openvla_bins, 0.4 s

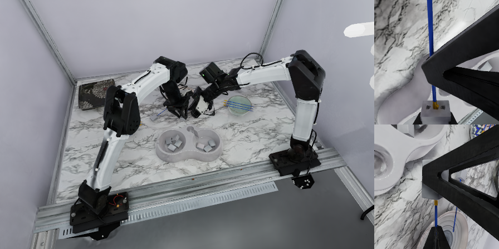R 16 -75 894, -69 47 55, -69 -65 -32, 1. L -18 -36 863, 32 74 59, 83 8 -55, 23. Camera 768, 0 -60 -80

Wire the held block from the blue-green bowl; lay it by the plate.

127 130 127 128 128 127 0 127 129 127 128 128 128 27
